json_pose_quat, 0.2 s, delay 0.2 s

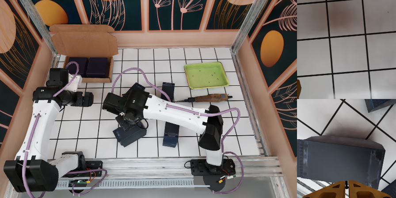R 157 69 182, 21 15 -97, 60 -80 1, 2. L 268 300 187, 45 -4 -89, -8 -100 0, 91. Camera -166 -7 939, 49 -1 -87, -2 -100 0
{"right": {"position": [0.157, 0.069, 0.182], "rotation": [0.037, -0.941, -0.314, -0.123], "gripper": 0.002}, "left": {"position": [0.268, 0.300, 0.187], "rotation": [0.010, 0.971, -0.040, 0.234], "gripper": 0.091}}

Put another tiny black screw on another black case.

{"right": {"position": [0.153, 0.081, 0.144], "rotation": [0.037, -0.941, -0.315, -0.121], "gripper": 0.000}, "left": {"rotation": [0.010, 0.971, -0.041, 0.234], "gripper": 0.092}}
